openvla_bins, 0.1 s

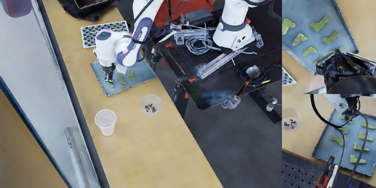R -165 -72 1539, 0 58 81, -13 81 -58, 3. Camera 1241, 0 -58 -82

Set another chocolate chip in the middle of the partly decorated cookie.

128 128 128 129 128 127 0
